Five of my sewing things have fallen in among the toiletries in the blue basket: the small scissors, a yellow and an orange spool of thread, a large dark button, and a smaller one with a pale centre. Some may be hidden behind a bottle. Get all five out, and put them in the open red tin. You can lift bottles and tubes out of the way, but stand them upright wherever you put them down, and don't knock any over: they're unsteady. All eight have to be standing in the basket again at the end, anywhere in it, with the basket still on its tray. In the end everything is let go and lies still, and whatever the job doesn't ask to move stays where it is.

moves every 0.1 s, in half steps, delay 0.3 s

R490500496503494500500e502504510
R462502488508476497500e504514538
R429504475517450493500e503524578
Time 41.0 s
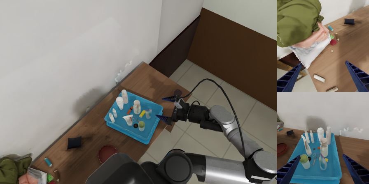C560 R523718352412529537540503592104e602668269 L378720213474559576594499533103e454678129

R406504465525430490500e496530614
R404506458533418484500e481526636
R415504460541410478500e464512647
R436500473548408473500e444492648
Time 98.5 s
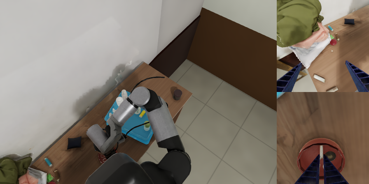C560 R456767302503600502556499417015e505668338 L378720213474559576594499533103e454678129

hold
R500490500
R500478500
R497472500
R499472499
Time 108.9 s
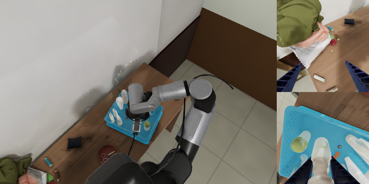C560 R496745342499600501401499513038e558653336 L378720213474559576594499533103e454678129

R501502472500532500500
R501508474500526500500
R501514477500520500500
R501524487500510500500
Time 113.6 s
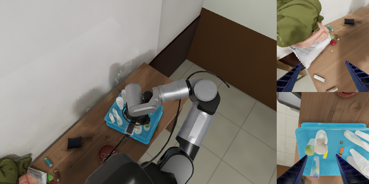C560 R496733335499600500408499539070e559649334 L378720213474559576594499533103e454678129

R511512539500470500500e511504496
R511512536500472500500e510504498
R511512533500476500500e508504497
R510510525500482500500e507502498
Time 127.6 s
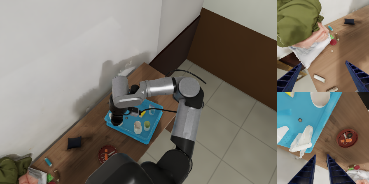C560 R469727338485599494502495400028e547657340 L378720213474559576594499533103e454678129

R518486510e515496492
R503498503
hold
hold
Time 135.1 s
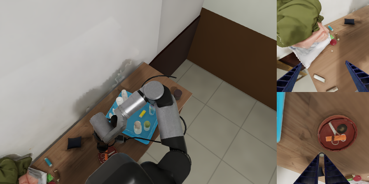C560 R446756308485599499502499400014e515665341 L378720213474559576594499533103e454678129

hold
hold
hold
hold
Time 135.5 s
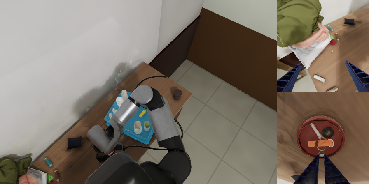C560 R446762299486599498507499400014e507667338 L378720213474559576594499533103e454678129

R499510501
R499518501
R501520499
R501518499
R501518499
R503518500
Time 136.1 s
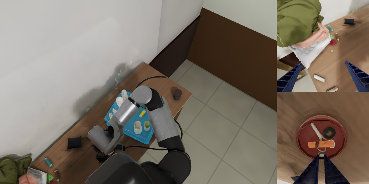C560 R445764300486599498507499400014e506668338 L378720213474559576594499533103e454678129

R503514500
R501506501500500500514
R500502500500500500508
hold
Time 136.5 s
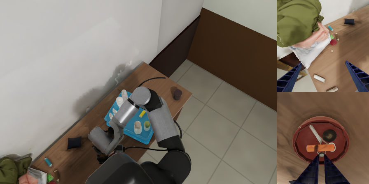C560 R445767299486599498507499400014e505669338 L378720213474559576594499533103e454678129

hold
hold
hold
hold
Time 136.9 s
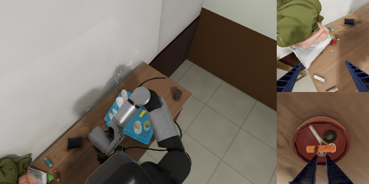C560 R445767300486599498507499400022e505670338 L378720213474559576594499533103e454678129

R501490499
R500478500
R499468501
R499468501
R500476500501500501514
R500482500501500501514
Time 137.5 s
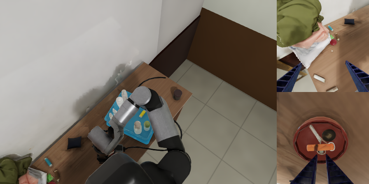C560 R446765299486599498506499400022e506668338 L378720213474559576594499533103e454678129

R501490499500500500508
R500496500
hold
hold
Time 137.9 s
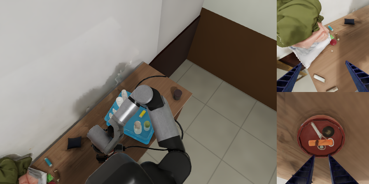C560 R446761299486599499506499400034e507666338 L378720213474559576594499533103e454678129

hold
R502494510500506500500e506496502
R511484536500524497500e520488507
R525470568501546493500e539476510
R538454593501566493500e556468512
R552442604501582493500e573462511
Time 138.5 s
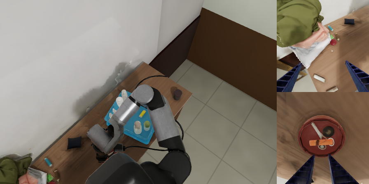C560 R446760301487599499502499400035e508665339 L378720213474559576594499533103e454678129

R568434608500592494500e584460508
R577428600498596496500e591460503
R586424587496594496500e593464497
R586428568494590498500e590470492
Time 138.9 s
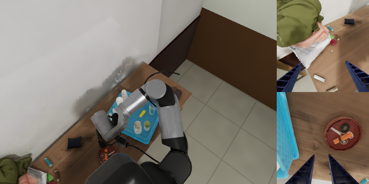C560 R457751319493600503451500413035e520659341 L378720213474559576594499533103e454678129

R581434553496582499500e583476488
R570444535494568500500e570482484
R554458521496552502500e553488485
R532476512497532500500e532494491
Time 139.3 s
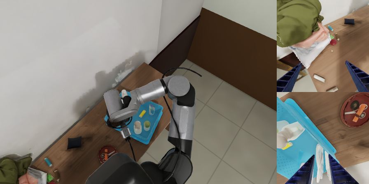C560 R472738333499600503410500456035e537653340 L378720213474559576594499533103e454678129

R511490502499510499500e508498497
hold
hold
hold
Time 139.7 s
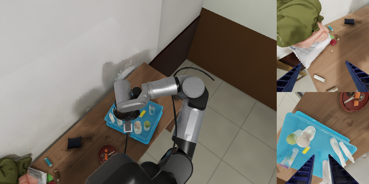C560 R484730338500600500400499494035e548650338 L378720213474559576594499533103e454678129

hold
R502512510499512501500e503502500
R512550535496540502500e509512502
R533598569494574500500e514522505
R567630591496594499500e519528506
R595636598501596496500e524528503
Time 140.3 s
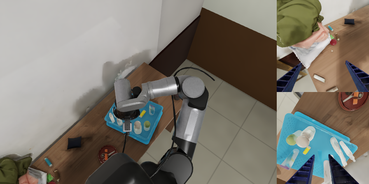C560 R484730338499600499400499497035e548650338 L378720213474559576594499533103e454678129

R606618583502580494500e520524502
R581578550502550494500e513514501
R540534522501522496500e506506500
R509508505
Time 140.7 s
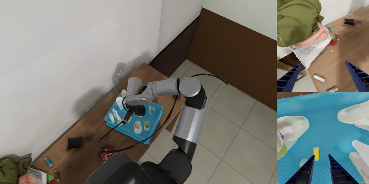C560 R496755357497600499420498560035e551655339 L378720213474559576594499533103e454678129

hold
hold
hold
R501512499
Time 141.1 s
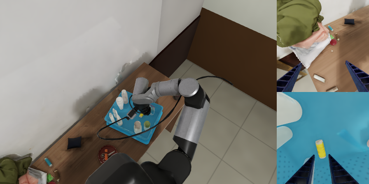C560 R503762361500600500431499572035e553657339 L378720213474559576594499533103e454678129

R503520497
R503516497
R501514499
R500516500e507522504
R503518500e510526504
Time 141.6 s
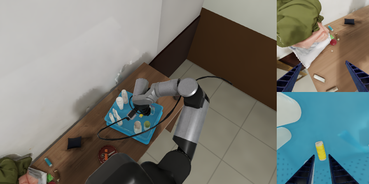C560 R503764361500600500431500572035e552658339 L378720213474559576594499533103e454678129

R501512499
R501506501
R500504500
R499506501
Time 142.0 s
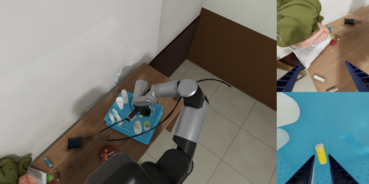C560 R503767361500600500431500572035e553661340 L378720213474559576594499533103e454678129

R500504500501498501494
R501502501501500501494
R501502499500500500488
R501502499499500499488
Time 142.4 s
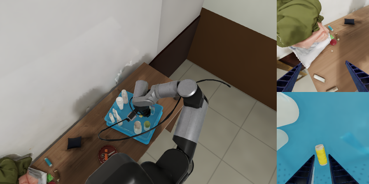C560 R503768361500600500431499572034e553661340 L378720213474559576594499533103e454678129

R501502499500500500488
R503502500500500500488
R501502499500500500489
R501502499500500500494
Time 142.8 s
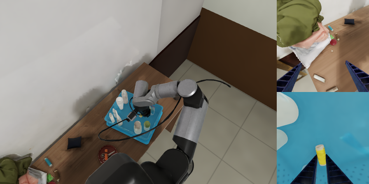C560 R503768361499600501431499572021e553661340 L378720213474559576594499533103e454678129

R501500499500500500494
R501492499500500500494
R501484499500500500504
R499478501
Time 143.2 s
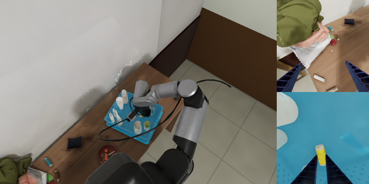C560 R503768361499600501431499572020e553661340 L378720213474559576594499533103e454678129

R495476503
R495476503
R494476500
R494484500
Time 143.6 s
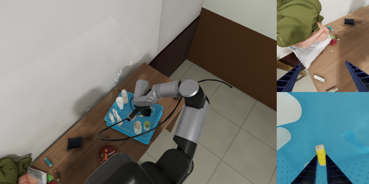C560 R504766361500600500431500572020e554660339 L378720213474559576594499533103e454678129

R494492500
R496496502
R496496502
R496496502
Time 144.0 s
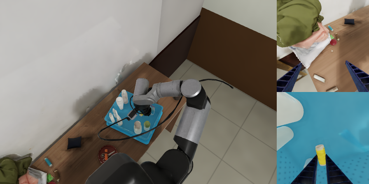C560 R504763361500600501431499572020e555659339 L378720213474559576594499533103e454678129

R496496502
R497496503
hold
hold
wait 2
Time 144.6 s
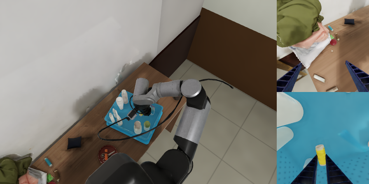C560 R503762361499600501431499572020e554659339 L378720213474559576594499533103e454678129

R476480484499488501500e490496502
R421430444497458503500e473480503
R377374397500424503500e455462503
R382346374507406501500e447450496
R426360387514412496500e457448491
R467408426514438496500e474462490
R490462469507474498500e490482494
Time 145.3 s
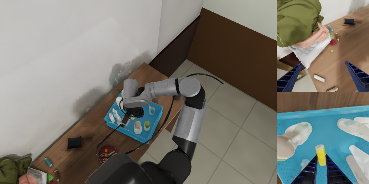C560 R491749350499600499414499550020e550655339 L378720213474559576594499533103e454678129

R499492492501494499500
R501502499
hold
hold
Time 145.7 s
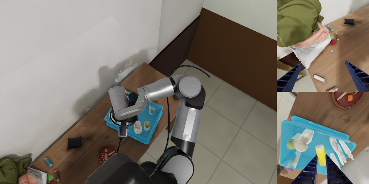C560 R482729335500600506400499509020e544648338 L378720213474559576594499533103e454678129

R494508495e490502502
R476526484501498499500e464508508
R456550469503494497500e431518514
R440572444501490496500e403532516
R431586421497488497500e387546510
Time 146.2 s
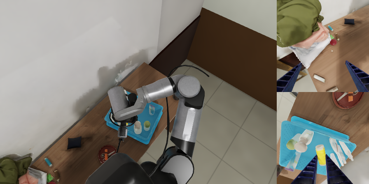C560 R481729334500600506400499509020e543648338 L378720213474559576594499533103e454678129

R431594399494486500500e384558501
R441592386492486501500e390564491
R453580381489488501500e404564485
R467560399489490504500e428554482
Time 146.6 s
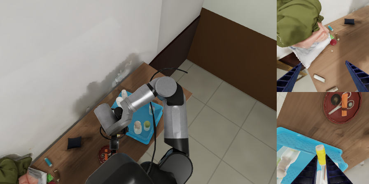C560 R468745322501600507400501502020e523655340 L378720213474559576594499533103e454678129

R482536433492494503500e458534487
R494516471e483514495
R498504493
hold
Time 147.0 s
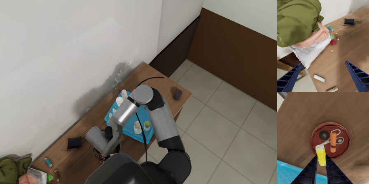C560 R459759302499600502400500495020e506666338 L378720213474559576594499533103e454678129

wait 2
R500504500
R500508500
R501508499
R500508497e490478491
R500506497e490474491
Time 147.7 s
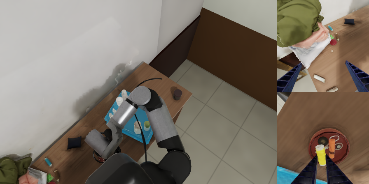C560 R459761299499600500400499494020e504667337 L378720213474559576594499533103e454678129

R500504503
R501506501
R500506500
R501506499
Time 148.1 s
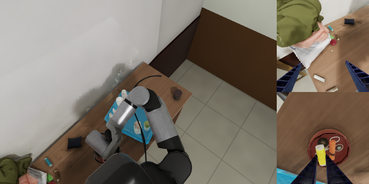C560 R459762299499600500400499494020e503665336 L378720213474559576594499533103e454678129

R500508497e490490494
R500508497e490488494
R499506501
hold
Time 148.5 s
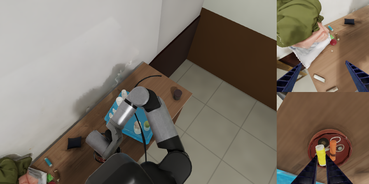C560 R459763299499600500400499494020e503665336 L378720213474559576594499533103e454678129

hold
hold
hold
hold
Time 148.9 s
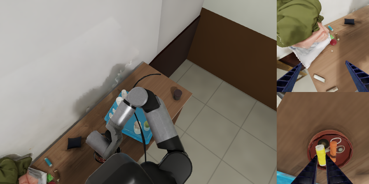C560 R459764299499600500400499494020e502664336 L378720213474559576594499533103e454678129

R500500500500500500514
R500500500500500500508
hold
hold
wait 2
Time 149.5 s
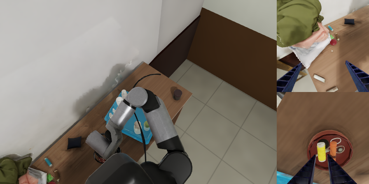C560 R459764299499600500400499494029e502664336 L378720213474559576594499533103e454678129

hold
R500492500
R500486500
R500480500
R501480499
R500476500500498500540
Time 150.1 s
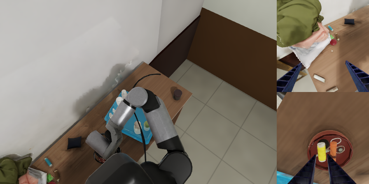C560 R459764299499600500400499494029e502663336 L378720213474559576594499533103e454678129

R497474500501500499540
R490474502500500500528e497472492
R485474502501500501509e495472490
R485476505
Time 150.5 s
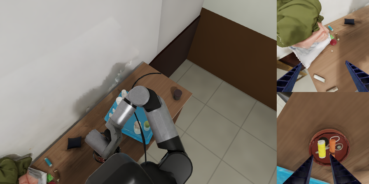C560 R459761299499600500400499494041e502661336 L378720213474559576594499533103e454678129

R485478502
R482478503
R482476503
R483476501
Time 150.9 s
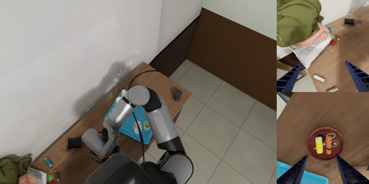C560 R456755299499600500400499494069e502657334 L378720213474559576594499533103e454678129

R483476501
R483478501
R482478503e494480489
R483478501e494480489
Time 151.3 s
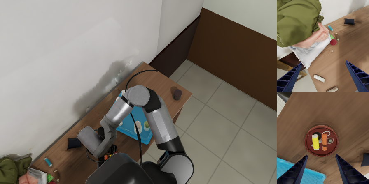C560 R453751299499600500400499494069e501655333 L378720213474559576594499533103e454678129

R482478503
R485478502
R482476503
R489484501
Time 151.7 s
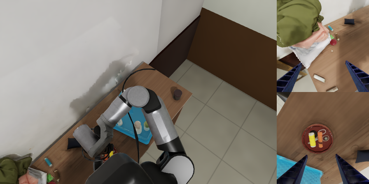C560 R450747299499600500400499494069e499652331 L378720213474559576594499533103e454678129

R496494499
hold
hold
hold
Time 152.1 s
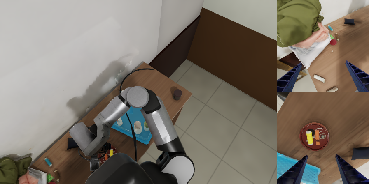C560 R447744300499600500400499494069e499651330 L378720213474559576594499533103e454678129

hold
hold
hold
hold
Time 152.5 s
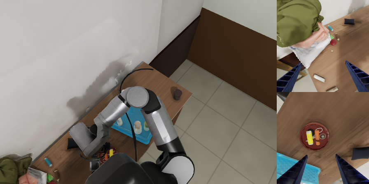C560 R447744300499600501400499494069e499651330 L378720213474559576594499533103e454678129

hold
hold
hold
hold
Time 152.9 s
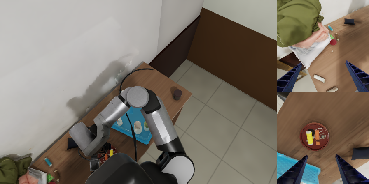C560 R447744300499600501400499494069e499651330 L378720213474559576594499533103e454678129

hold
hold
hold
hold
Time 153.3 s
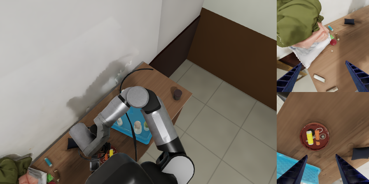C560 R447744300499600501400499494069e499651330 L378720213474559576594499533103e454678129

done
